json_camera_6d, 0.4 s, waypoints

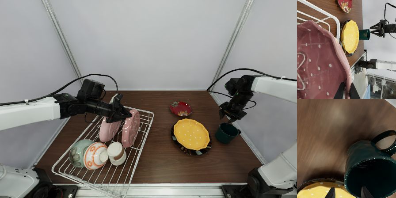R 417 117 592, -1 76 65, 51 56 -65, 33. L -89 77 500, 85 31 43, 52 -59 -62, 6. Camera 582, 0 -77 -63
{"right": {"position": [0.417, 0.117, 0.592], "rotation": [0.861, -0.321, 0.394, 0.508, 0.561, -0.653], "gripper": 0.033}, "left": {"position": [-0.089, 0.077, 0.500], "rotation": [-0.063, -0.750, 0.659, 0.524, -0.587, -0.617], "gripper": 0.006}}

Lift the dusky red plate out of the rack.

{"right": {"position": [0.416, 0.117, 0.592], "rotation": [0.861, -0.321, 0.394, 0.508, 0.562, -0.653], "gripper": 0.034}, "left": {"position": [-0.087, 0.070, 0.492], "rotation": [-0.046, -0.761, 0.648, 0.496, -0.580, -0.646], "gripper": 0.000}}
